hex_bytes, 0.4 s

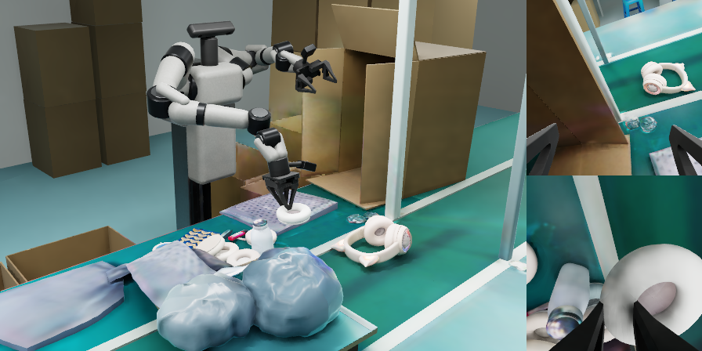R 64 644 1526, 19 97 -13, 48 -21 -85, 22. L 206 403 1999, 59 37 -72, -81 28 -52, 89. Camera 818, 0 34 94, 100 0 0

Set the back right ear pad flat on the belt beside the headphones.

98890798A86C7A25E7FFF80080080080080080001A
